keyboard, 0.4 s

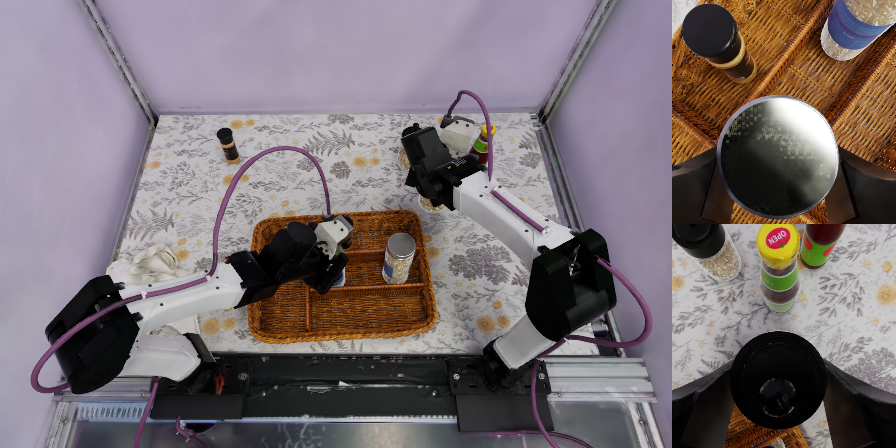R 206 775 563, 32 64 70, 91 -1 -41, 66. L -33 850 401, 61 62 50, 63 0 -77, 59. Camera 953, -2 86 51, 100 2 0

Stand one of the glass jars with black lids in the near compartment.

R> x42 L> x41
